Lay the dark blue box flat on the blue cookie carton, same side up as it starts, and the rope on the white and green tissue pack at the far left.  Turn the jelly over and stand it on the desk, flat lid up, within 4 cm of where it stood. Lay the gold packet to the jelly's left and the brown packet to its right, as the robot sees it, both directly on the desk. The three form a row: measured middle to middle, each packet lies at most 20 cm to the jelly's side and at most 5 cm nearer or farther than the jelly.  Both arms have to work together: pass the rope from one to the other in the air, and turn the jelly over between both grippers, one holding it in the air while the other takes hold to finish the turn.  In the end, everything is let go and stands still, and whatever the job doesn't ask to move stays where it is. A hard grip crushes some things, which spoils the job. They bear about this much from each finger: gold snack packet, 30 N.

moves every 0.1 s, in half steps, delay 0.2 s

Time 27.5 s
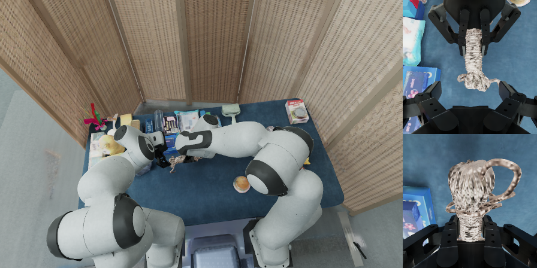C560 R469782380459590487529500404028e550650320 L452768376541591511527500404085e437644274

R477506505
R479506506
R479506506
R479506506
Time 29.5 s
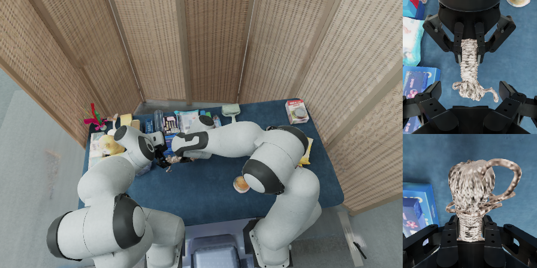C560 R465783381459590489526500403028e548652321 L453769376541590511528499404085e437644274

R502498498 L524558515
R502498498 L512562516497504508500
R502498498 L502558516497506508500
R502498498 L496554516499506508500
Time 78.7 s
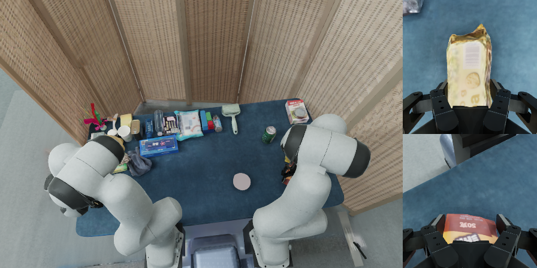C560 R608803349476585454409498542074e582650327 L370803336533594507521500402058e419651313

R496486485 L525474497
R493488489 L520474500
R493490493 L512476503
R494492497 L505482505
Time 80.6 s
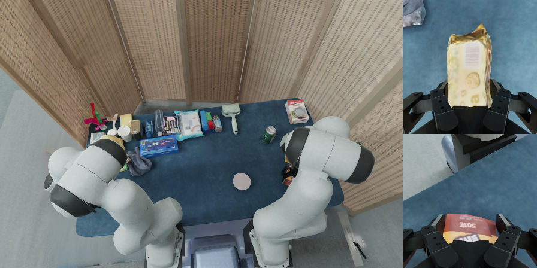C560 R608799347478585451409500542074e582648321 L373799335534594506521499402058e424648307

R440434497506470503490 L581434532508516501500
R423450491508460503490 L598444536510522501500
R413472483506452503490 L610462538510526499500
R412488479504448502490 L612476538508530499500
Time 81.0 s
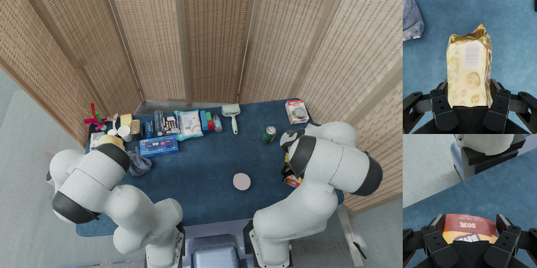C560 R605791347484584448405501532074e582645313 L378793337534594501514496401058e428646303

R416500478504448502490 L610484538506532499500
R422506478504448502490 L604486537506532501500
R430522481504452502490 L600488536506532503500
R437538484506454503490 L598486536508532503500
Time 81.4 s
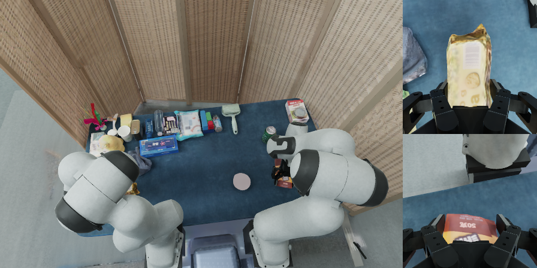C560 R594789344497584445400500506074e580643304 L393791343536593496498497400058e434644297

R455556491506466503490 L597486534508532503500
R471570492505476505490 L597488534508532503500
R486580496502486504490 L597488532508532503500
R496588498500492504490 L597490530508532503500
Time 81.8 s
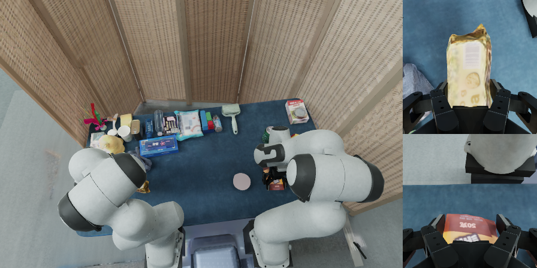C560 R586793342508584447401501486074e578643305 L407791348535593490480497402058e437643297

R496580500498494502490 L597490528508530501500
R492570501 L600490526510530501500
R489556505 L600490524510530501500
R487548510 L604490523510530499500
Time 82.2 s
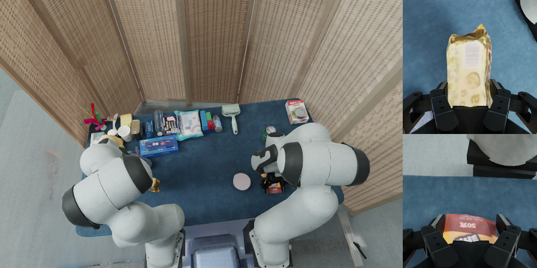C560 R586803341511585448402501482074e574645315 L421791352532593483462496408058e440643297

R486534512 L606490519510528499500
R486526512501500506490 L607490517508528497500
R487518510501500506514 L605490513508528497500
R487516510503500506505 L603492511508528497500
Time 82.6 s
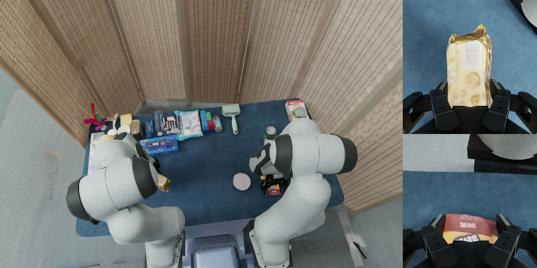C560 R586808340512584447402502481074e571648323 L435792356528593477446496416058e443643298

R487516510501500506512 L604492507508528497500
R487514508501500506507 L602494504508528497500
R489512505502500504505 L603496500508528497500
R494510503 L601498500506528497500
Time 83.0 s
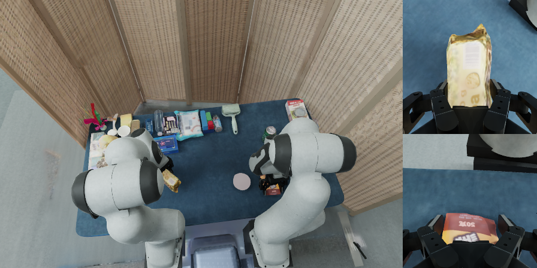C560 R586808341511585448402501481082e571648324 L450792357524593473432496427058e446643299

R498506502 L601500496506528497500
L599502496506528497500
L601504496504528497500
L601504496504528497500
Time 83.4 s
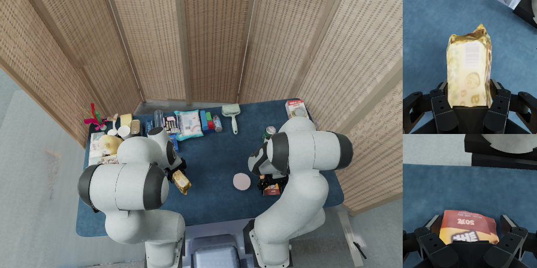C560 R585810341510585448402500481085e570649326 L465792356519594470420497440058e449643299

L601506496502528496500
L603510498502528496500
L605512497500528496500
L605514497501526494500
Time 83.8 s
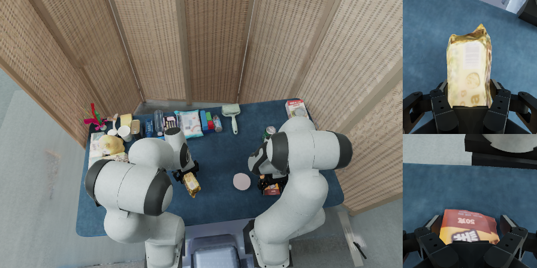C560 R585810342510585448402499481085e570649326 L478791354514594469411498454058e453643299

L607514497501526494500
L607514497501526494500
L605514497500526496500
L605516495498526496500
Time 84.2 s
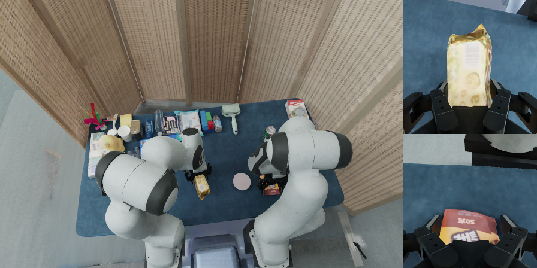C560 R585810342510585448402499481085e570649326 L493792352508594467405498470058e457644303

L593528497500524496500
L581540500500522498500
L552536504500514498500
L532546506500508500500
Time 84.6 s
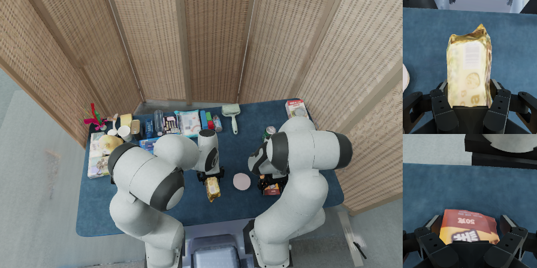C560 R585810342510585448402499481085e570649326 L507794350505594466401499484058e461645308

L517550508
L511550509
L509538507
L509534507
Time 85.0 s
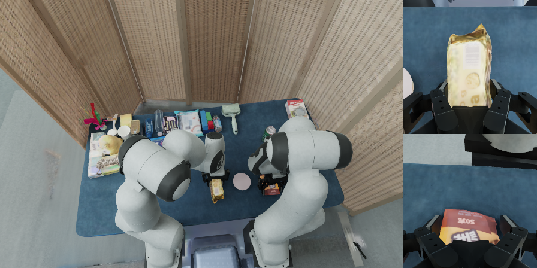C560 R585810342510585448402499481085e570649326 L511800350503594465401499489058e465648315

L509528509
L509524509
R500498496 L509520509
R500500496 L507520509
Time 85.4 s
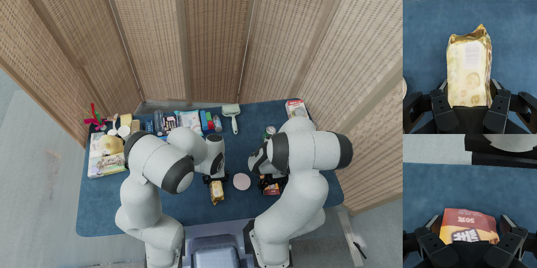C560 R585810342510585448402499481085e570649326 L511805350503594465401499489058e467650319

R500500496 L507522509
L507524509
L507520509
L507514509
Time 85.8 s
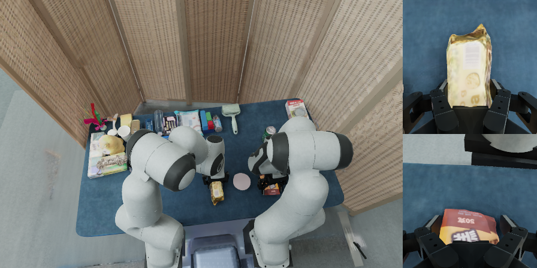C560 R584810342510585448402499481085e570649326 L512807350503594465401499489058e468652322

L507510509
L507506509502500498506
L505504509502500498506
L503502504500500498522
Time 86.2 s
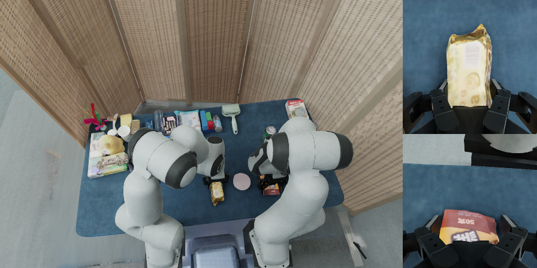C560 R584810342510585448402499481085e570649326 L512809350503594465401499489058e469653323

L500500502500500498517
L498500500500500500515
hold
hold
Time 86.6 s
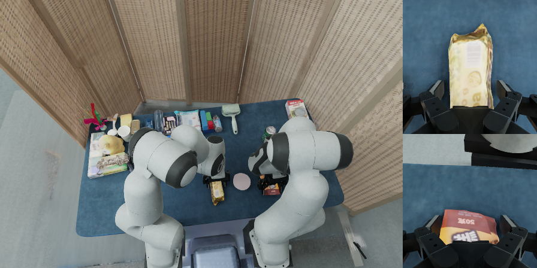C560 R585810342509585448402499481085e570649326 L513809351503594466401499489079e469653324

hold
R500484498 L498482498
R501468494 L498466498
R501452494 L498446502
R501442494 L498426504
R501434506 L494406517
